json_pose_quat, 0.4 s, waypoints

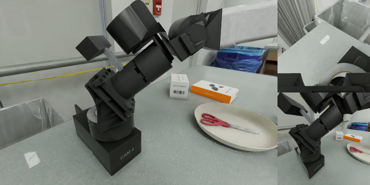R 502 427 122, 59 50 -63, 64 -77 -2, 22. Camera 280 565 317, 59 -69 -42, -76 -65 0
{"arm": {"position": [0.502, 0.427, 0.122], "rotation": [0.154, -0.851, -0.301, -0.403], "gripper": 0.022}}

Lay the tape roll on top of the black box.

{"arm": {"position": [0.514, 0.437, 0.120], "rotation": [0.155, -0.838, -0.307, -0.423], "gripper": 0.002}}
